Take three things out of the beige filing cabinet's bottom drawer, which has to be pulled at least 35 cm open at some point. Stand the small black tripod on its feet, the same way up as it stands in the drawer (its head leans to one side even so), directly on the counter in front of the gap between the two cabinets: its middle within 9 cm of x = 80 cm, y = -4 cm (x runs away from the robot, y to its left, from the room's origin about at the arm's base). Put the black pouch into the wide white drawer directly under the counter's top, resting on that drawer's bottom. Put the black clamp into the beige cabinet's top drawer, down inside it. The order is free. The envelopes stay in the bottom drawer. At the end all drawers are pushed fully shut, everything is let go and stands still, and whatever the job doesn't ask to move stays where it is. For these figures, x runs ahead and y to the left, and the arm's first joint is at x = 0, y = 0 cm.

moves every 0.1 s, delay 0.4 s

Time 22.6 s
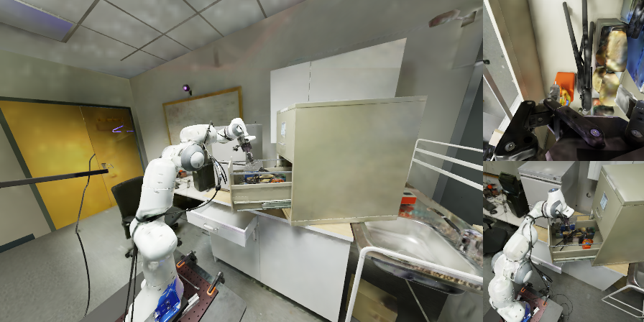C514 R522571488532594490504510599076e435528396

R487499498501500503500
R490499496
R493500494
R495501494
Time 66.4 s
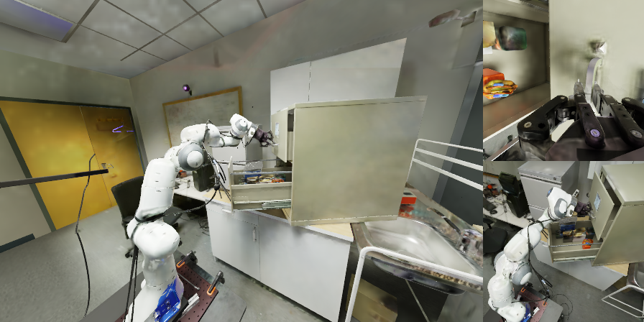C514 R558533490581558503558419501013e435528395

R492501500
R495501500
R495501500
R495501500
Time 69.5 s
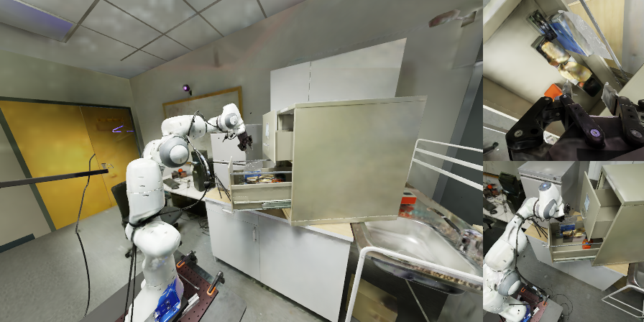C514 R513547496530591528559459570045e425520384

R464580534501454523500
R476555525502468517500
R487531513500481510500
R492508502499491505500
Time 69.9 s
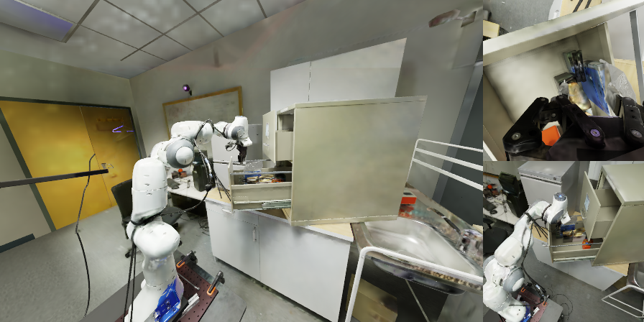C514 R499571502494596528526475593052e430523389

R491494496498496502500
R490491494498498502500
R490495492497499502500
R493499492497500502500
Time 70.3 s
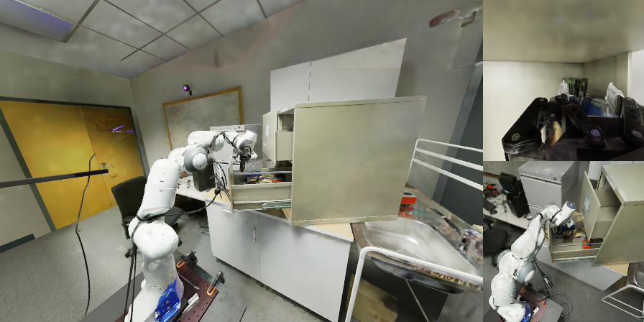C514 R494589510471592525499474597054e438531399

R496502493
R498502495
R499502497
R499501498
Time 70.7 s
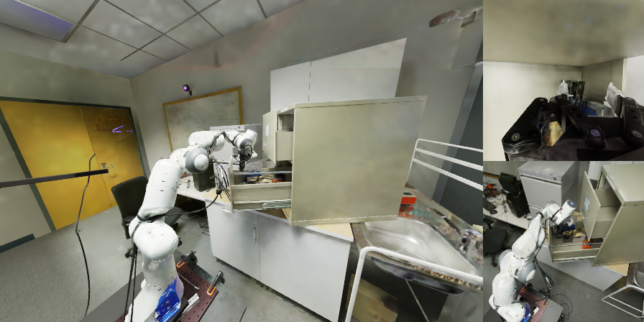C514 R492587511469592524496474596054e439532400

R499501498
R500501498
R500501497
R500501498
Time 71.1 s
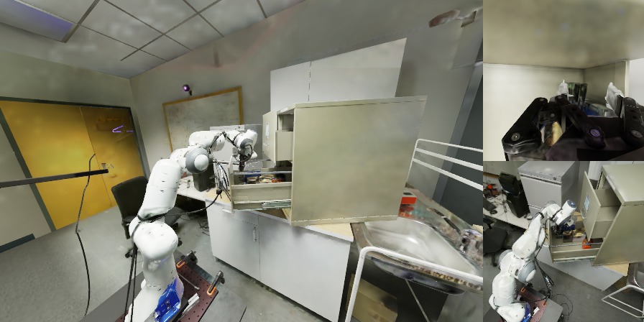C514 R491587510468592523497475597054e439532400

R499501498
hold
hold
hold
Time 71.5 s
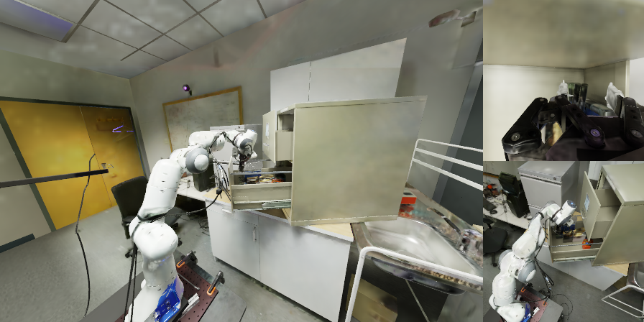C514 R491587509468592522498476597054e439532400

hold
R501500502
R501500502
R501500502
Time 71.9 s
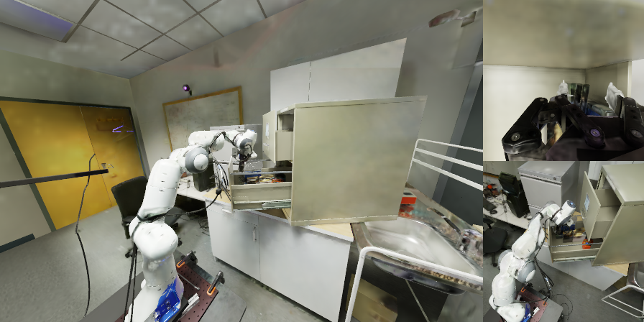C514 R491588509468592522498476597054e439532400

R498512506501500501500
R495524511502500503500
R493533513502500504500
R492536515502500505500
R494533515502499505500
R496529515503499504500
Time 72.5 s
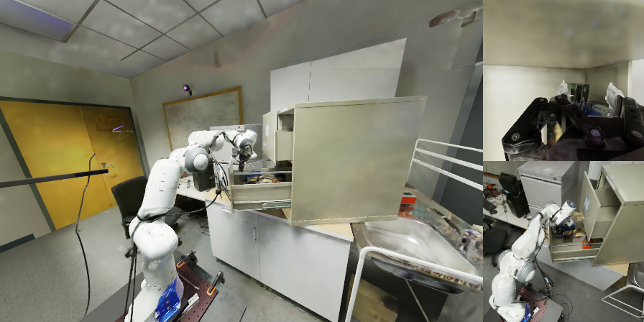C514 R491589509468592522498476597054e439532400

R498525514503499503500
R499523513503499502500
R499523512503499502500
R499523511503498502500
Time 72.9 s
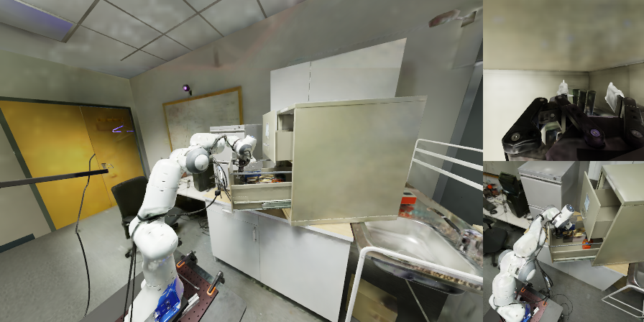C514 R489598511466592521499477597054e439532401

R500524510503498503500
R500525509503499503500
R501518509503499503500
R501511508503499502500
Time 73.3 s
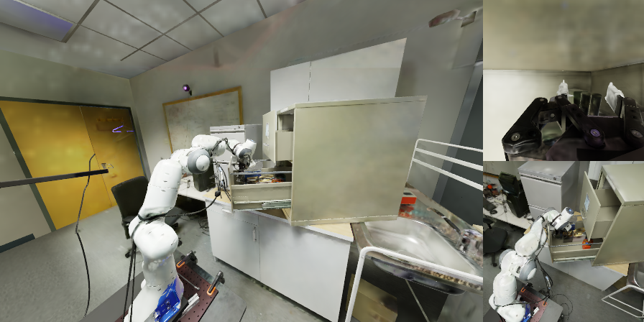C514 R488605513466592521500477597054e439534402

R501505505503499502475
R501502501503499502475
R501502501503499502460
R500501501503499502460
